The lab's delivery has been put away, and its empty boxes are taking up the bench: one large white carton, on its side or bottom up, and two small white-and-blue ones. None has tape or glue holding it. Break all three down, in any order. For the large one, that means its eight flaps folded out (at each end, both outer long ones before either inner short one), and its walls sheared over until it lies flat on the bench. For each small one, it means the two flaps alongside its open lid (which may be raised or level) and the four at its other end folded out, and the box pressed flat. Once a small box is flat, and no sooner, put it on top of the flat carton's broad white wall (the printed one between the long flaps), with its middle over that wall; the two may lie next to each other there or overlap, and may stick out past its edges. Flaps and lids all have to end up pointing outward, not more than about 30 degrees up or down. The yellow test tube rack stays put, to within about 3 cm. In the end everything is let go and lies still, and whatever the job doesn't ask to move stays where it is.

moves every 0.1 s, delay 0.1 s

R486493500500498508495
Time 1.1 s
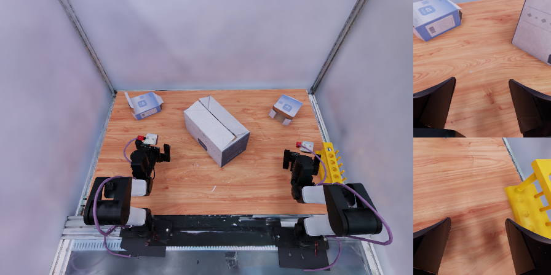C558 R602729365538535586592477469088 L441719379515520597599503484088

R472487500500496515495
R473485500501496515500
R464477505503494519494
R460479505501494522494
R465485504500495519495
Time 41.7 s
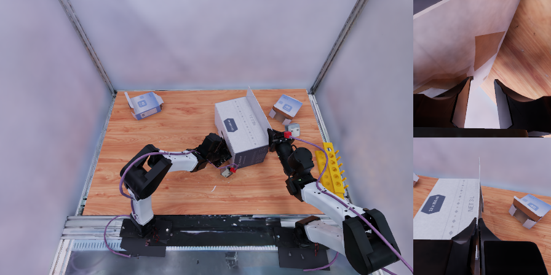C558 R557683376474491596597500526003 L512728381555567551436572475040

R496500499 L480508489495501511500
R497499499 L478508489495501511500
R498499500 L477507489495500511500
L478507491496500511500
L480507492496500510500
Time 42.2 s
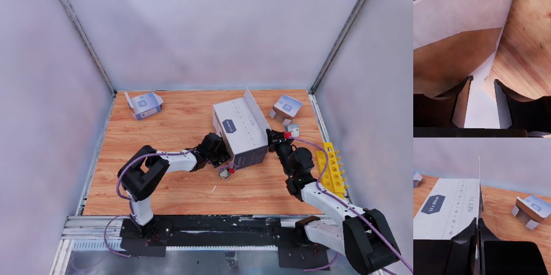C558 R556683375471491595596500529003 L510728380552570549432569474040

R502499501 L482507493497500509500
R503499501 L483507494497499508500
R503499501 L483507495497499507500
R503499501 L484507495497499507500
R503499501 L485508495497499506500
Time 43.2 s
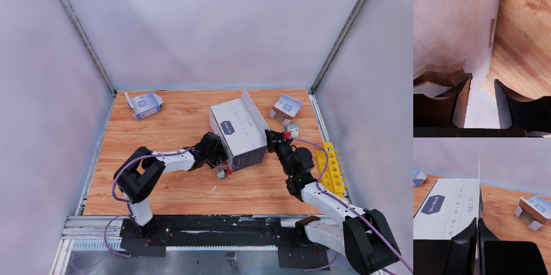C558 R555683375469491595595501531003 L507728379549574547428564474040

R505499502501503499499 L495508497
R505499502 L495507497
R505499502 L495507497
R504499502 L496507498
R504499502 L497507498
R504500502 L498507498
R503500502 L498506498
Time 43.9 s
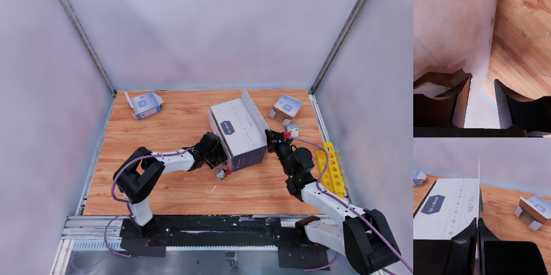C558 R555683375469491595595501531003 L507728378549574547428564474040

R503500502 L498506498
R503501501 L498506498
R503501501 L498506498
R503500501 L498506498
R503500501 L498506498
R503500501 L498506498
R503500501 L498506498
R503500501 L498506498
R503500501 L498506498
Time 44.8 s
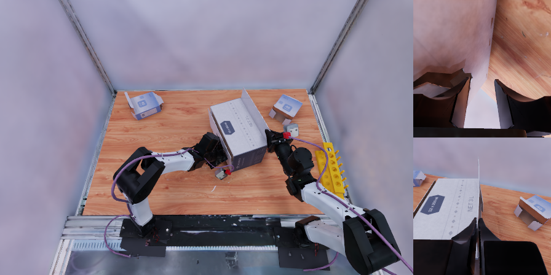C558 R555683375469491595595500531003 L507728378549573547428564474041

R503500501 L498505498
R503500501 L498505499
R502500501 L498505499
R502500501 L498504499
R502500501 L499504499
R502500501 L499504499
R502500501 L499504499
L499504499
R502500501 L499503499
L499504499
L507491503502501497500
L519471510508503492500
R498500499 L500500500500500500500
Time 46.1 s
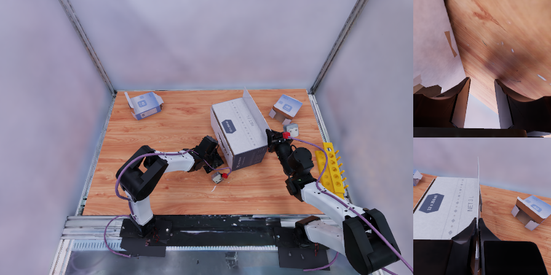C558 R556683375471491595596499529003 L501736376540581542423555467040

R498500499 L500500500
R498500499
hold
R498500499 L497488499
R498500499 L493477498
R498500499 L491454501502499499500
L491431507506499498500
L498413512508499498500
L503429512507500498500
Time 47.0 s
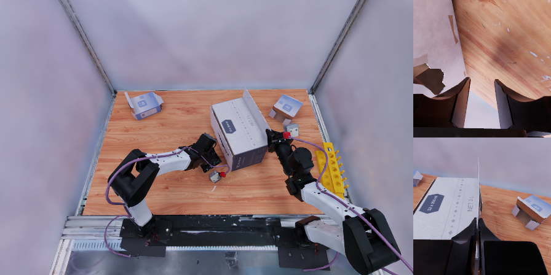C558 R556683375471491595596500529003 L497728375538582543423554465040

L503433509505500502500
L501440502500501507500
L503430501498501510500
L504441501500502508500
L502469496499502507500
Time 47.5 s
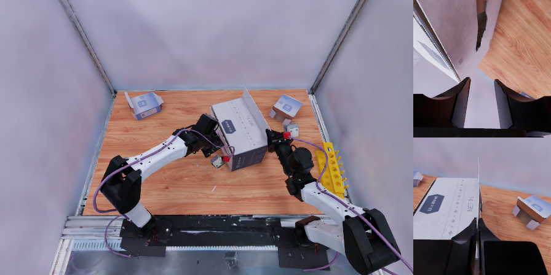C558 R556683375471491595596500529003 L499699381537579549425556466040

L498504490496503508500
L497513490496503507500
L502505495499503504500
L504501498500503502500
L505500499
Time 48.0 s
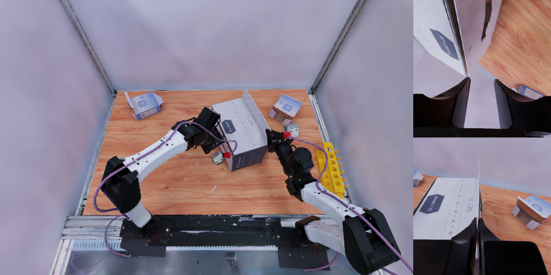C558 R556683375471491595596500529003 L498696379533583546422551465040

L504499500
L504497501
L503495502
L502495502
L502495502
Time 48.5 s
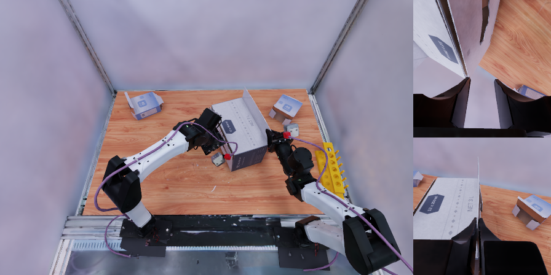C558 R556683375471491595596500529003 L499697378532583545420549466040

L501495502
L501496502
L501497502
L500499501
hold
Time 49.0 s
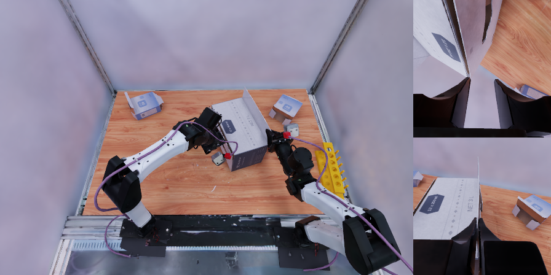C558 R556683375471491595596500529003 L499695379533583545420550467040

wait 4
L507502499500500502500
L514503497500501504500
L514503497500501504500
L515503495499501505500
L510502495499500505500
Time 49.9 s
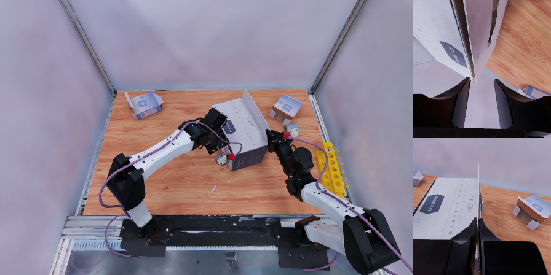C558 R555683375471491595596500529003 L504696379532583545418548469040

L510501496499499505500
L507502495499499504500
L503506496498498504500
L500508498497497504500
L501508499497497504500
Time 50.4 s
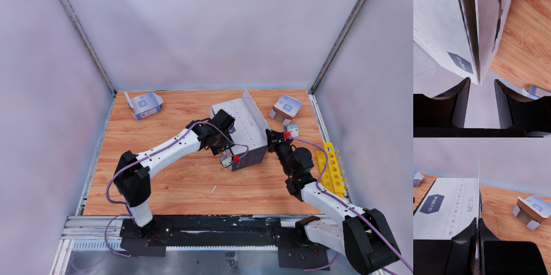C558 R555683375471491595596500529003 L508697378529585544415544470040

L501507499498498504500
L500507497498498503500
L498506497
L497504497
L497503498
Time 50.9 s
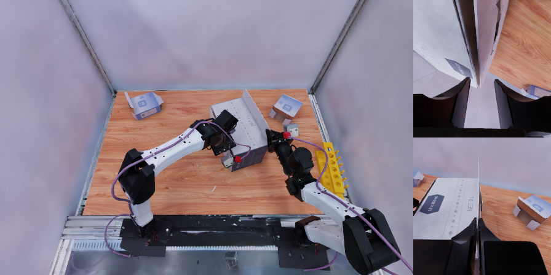C558 R555683375470491595595500530003 L509699378526586544414541469040

L498503498
L498503497
L498503497
L498503498
L498503498
L498503498
L499502498
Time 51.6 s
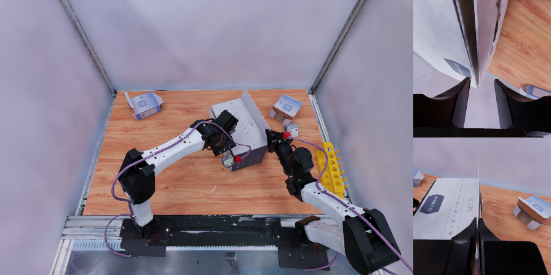C558 R555683375470491595595500530003 L508699378525587543414541468040

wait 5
L498502500
L497504499
L496507499
L495509499
L494510498
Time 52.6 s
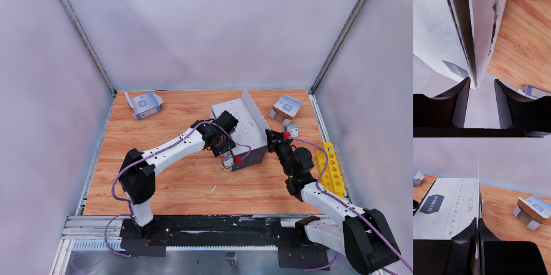C558 R555683375470491595595500530003 L508701377524587543414539467040

L495506500
L494502500502500498500
L493499501503500497500
L488499499503500497500
L484497497503501497500
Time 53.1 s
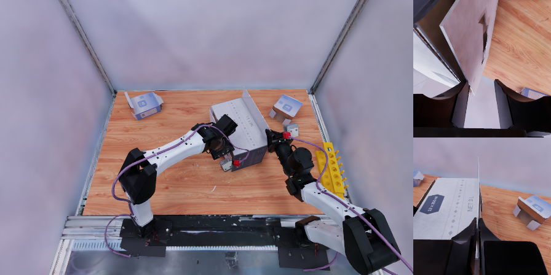C558 R555683375470491595595500530003 L506706376522589541413537466040

L486492498503501496500
L486492500503501496500
L488493502503501496500
L488497501503501497500
L488498500502502498500
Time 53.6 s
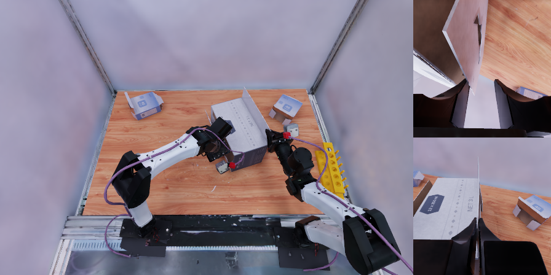C558 R555683375470491595595500530003 L502706374522588542414538466040

L489497500502502497500
L489497500503502497500
L490497499503502497500
L493496500502502497500
L496494501502502497500
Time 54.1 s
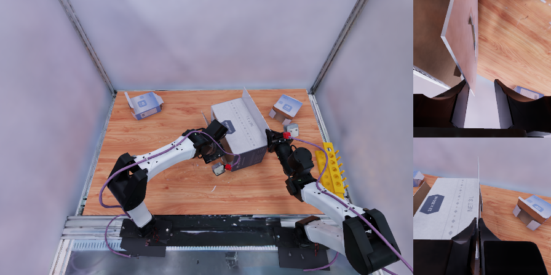C558 R555683375470491595595500530003 L498708373521588542414537466040

L498494502502502497500
L498494502502502497500
L498494502502502497500
L498494502502502496500
L499494501502502497500
L500496500501501497500
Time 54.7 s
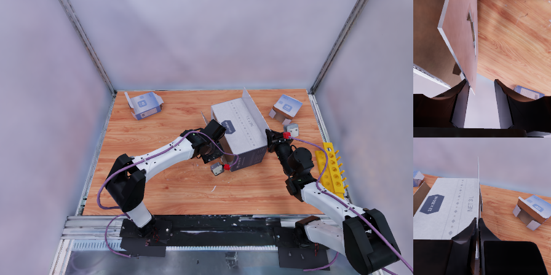C558 R555683375470491595595500530003 L497707374522587543414539467040

L502498500
L502502500
L500503500
L499503500
L499503500
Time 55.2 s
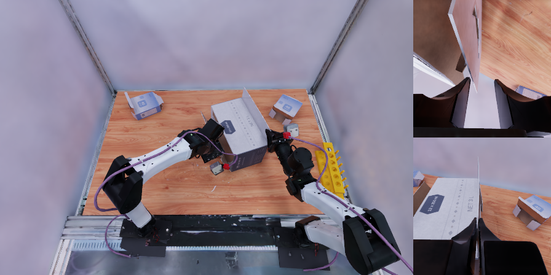C558 R555683375470491595595500530003 L498706374525586544415541468040

L499502500
L500502500
L500502500
hold
L500502500
L487509495493499498500
L475517491487498495500
L474517490487498495500
L473518486487498494500
L477518483488499494500
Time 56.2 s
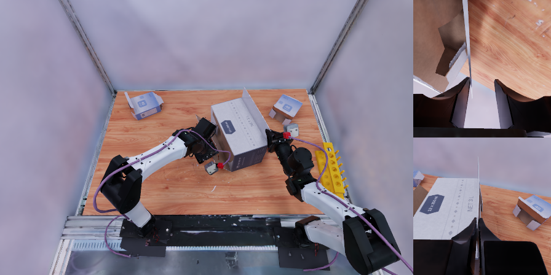C558 R555683375470491595595500530003 L490711374526589537418540460040

L480518483489499495500
L480524486490499496500
L482527488492499497500
L486525489494500497500
L488527491496499498500
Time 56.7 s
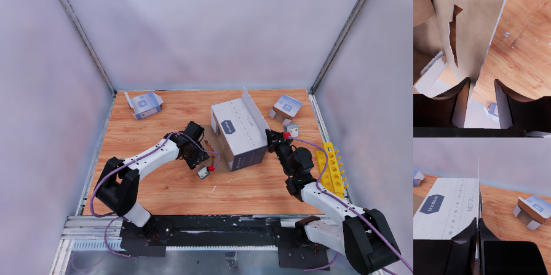C558 R555683375470491595595500530003 L481722368527593525421536451040

L492527495498498499500
L496525497498498501500
L498522499498498502500
L501514501498498502500
L500509500
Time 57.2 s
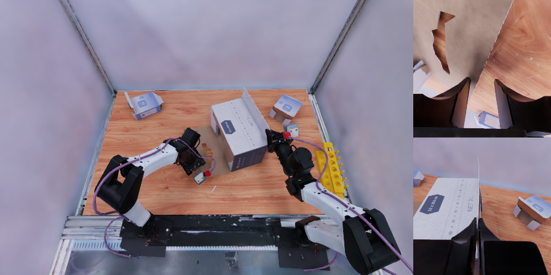C558 R555683375470491595595500530003 L477731366525594522421533448040

L499487500499497500500
L500467500500497499500
L502464503501493493509
L505463508503490486509
L507471509504487480512
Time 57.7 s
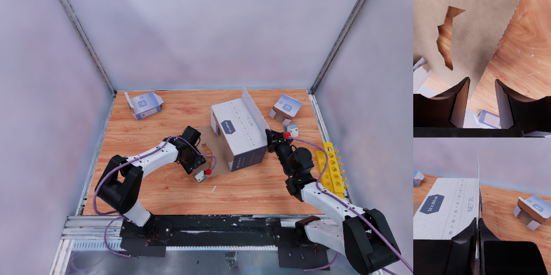C558 R555683375470491595595500530003 L477727367526594523423535447045

L508479510503486477507
L511484509503487476510
L513485509503487475506
L515482511504487473509
L516479513505486472506
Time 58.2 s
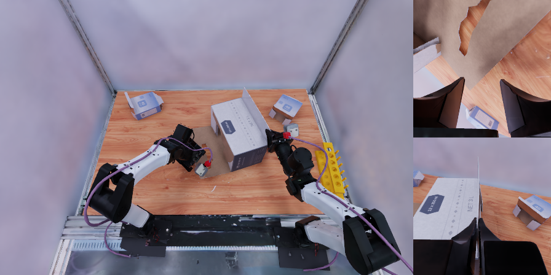C558 R555683375470491595595500530003 L478722370542585532442552438060

L516478514506486472510
L516476515506486472506
L514479513495478471509
L512481510484470469505
L510484508474463467508
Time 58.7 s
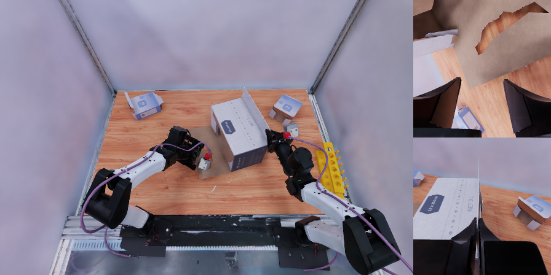C558 R555683375470491595595500530003 L481720373555571544471565430072

L509485506468460466505
L509484508466458465508
L509487506463457465505
L508492502461458465508
L508494500460458466506
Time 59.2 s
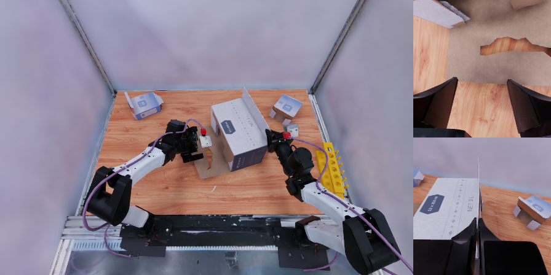C558 R555683375470491595595500530003 L481717375557567548530537412082

L509495509475467468500
L511495518491475470500
L512494527506482473500
L512497532514485474500
L512494535517487476500
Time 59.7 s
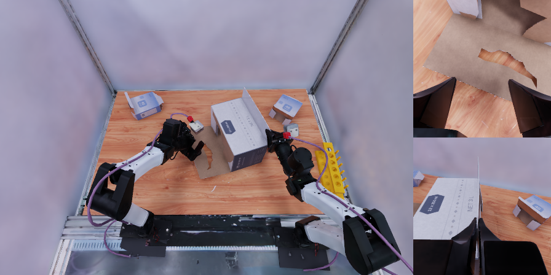C558 R555683375470491595595500530003 L482719377559560555567503425087

L512486537520489478500
L510480536520490480500
L508476530517492485500
L505477526516492487500
L503480522514493489500
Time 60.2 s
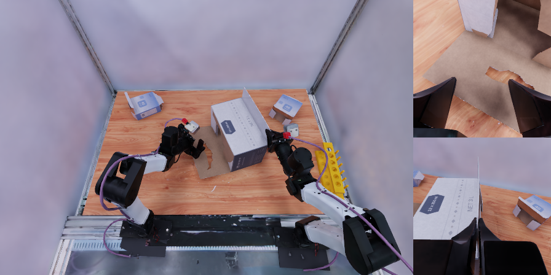C558 R555683375470491595595500530003 L484722385562540568574499433087

L502485520512493490500
L501490518511493491500
L501489518511493491500
L500489517511493491500
L500488514509494492500
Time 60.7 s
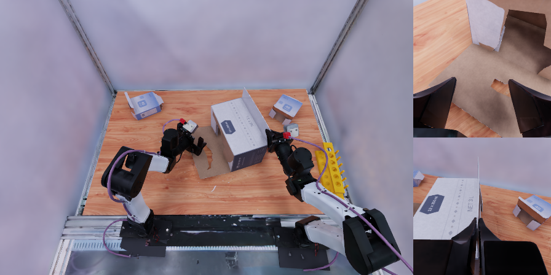C558 R555683375470491595595500530003 L485722390561528574578499437087

L500486511507495494500
L500486509506496495500
L500488507505497496500
L500490506504497497500
L500492505503497498500
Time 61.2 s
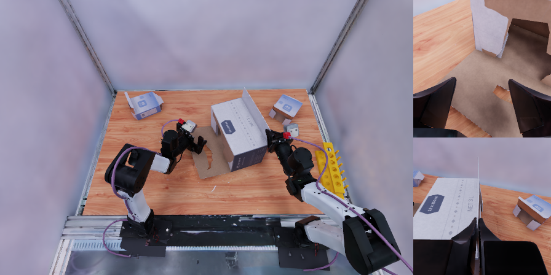C558 R555683375470491595595500530003 L485720392560522577579499439087

L500494504502498498500
L500496503
L501498502
hold
hold
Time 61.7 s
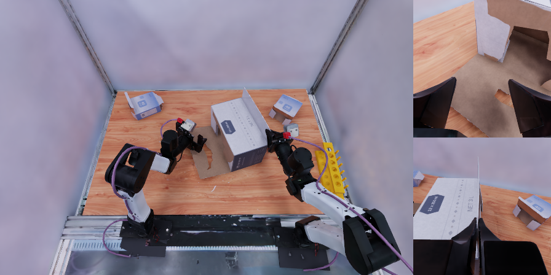C558 R555683375470491595595500530003 L485718393559519579580499440087

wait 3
L507501490500508500500
L514502480501516500500
L520504471501524499500
L524505463501529499500
L525506460502532500500
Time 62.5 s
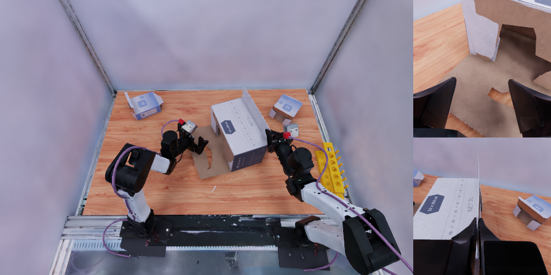C558 R555683375470491595595500530003 L488719389567518572574497432087

L524507458502533500500
L524507457502533500500
L521508459502531500500
L516507465502525500500
L514508471502526500500
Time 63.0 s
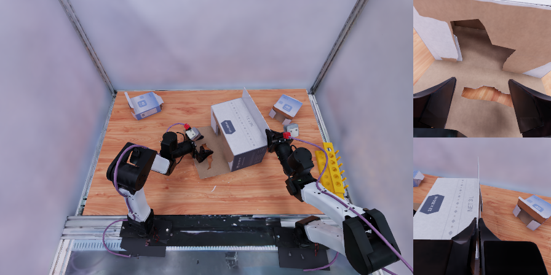C558 R555683375470491595595500530003 L497720378587516547548496412087

L513508475502528499500
L510506481502523499500
L508504487502524499500
L507503488502526499500
L508505489501529499500
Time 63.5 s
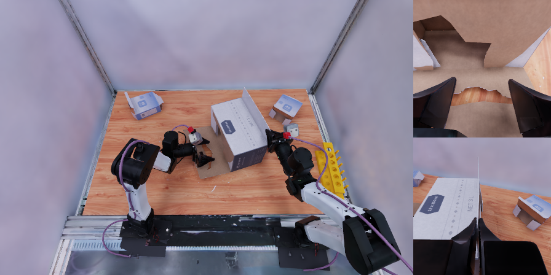C558 R555683375470491595595500530003 L501722372596514525525497403087

L507509487499530499500
L504510484497526499500
L503510481496526499500
L502510481496526499500
L501508483496523498500
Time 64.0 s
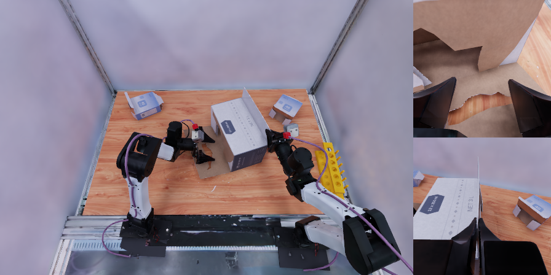C558 R555683375470491595595500530003 L504724373599513498498501400087

L499506482495517498500
L496506478493511498500
L495504479492508498500
L496500485494506498500
L497498488494505497500
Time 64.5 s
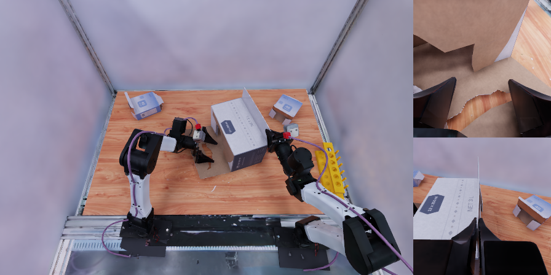C558 R555683375470491595595500530003 L504726371598514485484501401087

L498497491495504498500
L498498493495503498500
L499499496496502499500
L499499498
hold
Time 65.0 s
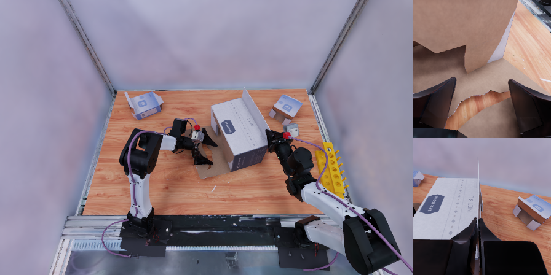C558 R555683375470491595595500530003 L504726368597511480480498402087

hold
hold
hold
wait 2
L509501499
L517502497501499500500
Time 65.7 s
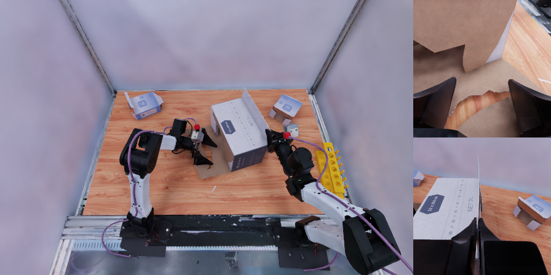C558 R555683375470491595595500530003 L504725368597511480480497402087

L525503494
L529508489499498502500
L532510488499497503500
L531508491499495503500
L522507494500494502500
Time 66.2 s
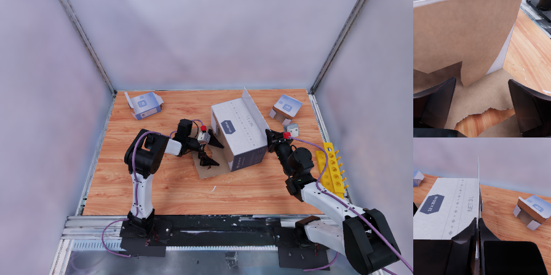C558 R555683375470491595595500530003 L512725366597509478478498403087

L513507494499494502500
L504507495499494502500
L500506495499495502500
L489505492499496502500
L479503489499496502500
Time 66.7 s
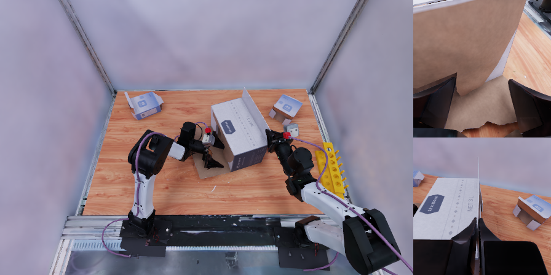C558 R555683375470491595595500530003 L515726364597509479479498402087

L473499487500495502500
L472492487501496501500
L476487488503497500500
L485489489
L482489486501498500500
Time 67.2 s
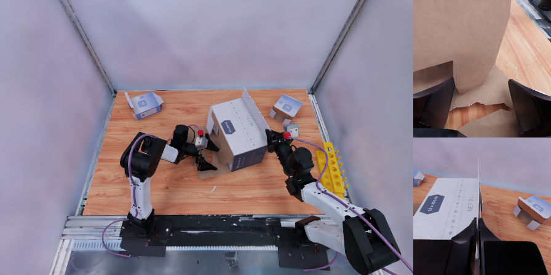C558 R555683375470491595595500530003 L507725362598511484484497401087

L478487483500496500500
L480488484499497500500
L488490487
L496495490
L498501491
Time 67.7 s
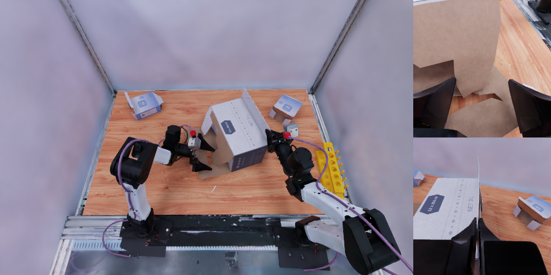C558 R555683375470491595595500530003 L502721360599510488488498401087

L499501491
L499501491
L499501491
L499500492
L499500494
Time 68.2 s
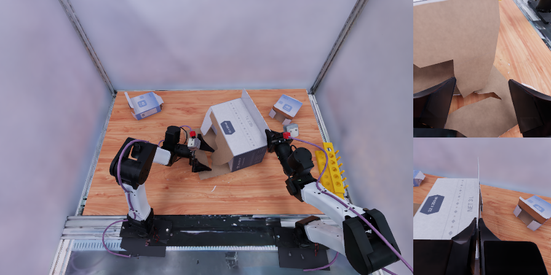C558 R555683375469491595595500531003 L501721359599510488488498401087

L500501496
L501502496
L501502497
L501502497
L501502497
L501502497
L501502497
L501501497
L501501497
L501501498
L501501498
L501501498
L501501498
L501501498
L501501498
L500501499
L500501499
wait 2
L486499502500492500500
L472498504500484500500
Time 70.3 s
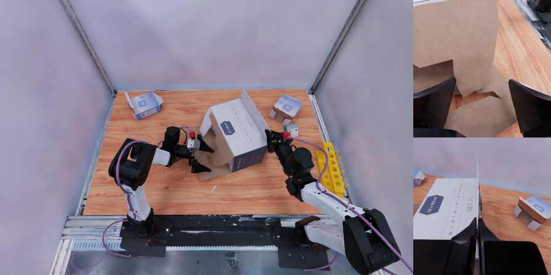C558 R555683375469491595595500531003 L501721358599511488488499401088

L468498511499477500500
L471495524500472500500
L479487547509468500500
L481482560515464500500
L481480564517463501500
